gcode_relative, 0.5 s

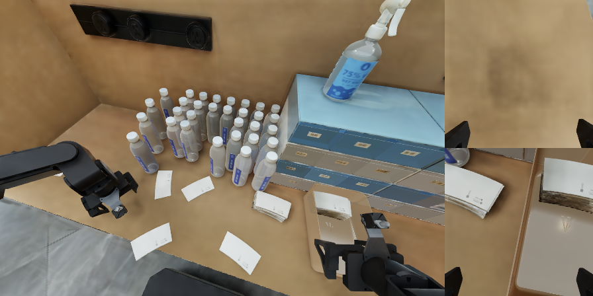R 489 -314 146, 56 14 -82, 25 -97 0, 94. L 458 306 55, 0 1 -100, -87 48 0, 87. Base. Camera 363 -52 571, 61 15 -78, 27 -96 3

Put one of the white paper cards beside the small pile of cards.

T1 G91 G1 X0.0 Y0.0 Z0.0 A0.0 B0.0 C0.0 S94.6
T2 G91 G1 X53.4 Y-37.7 Z-8.6 A0.2 B0.2 C-18.8 S88.8
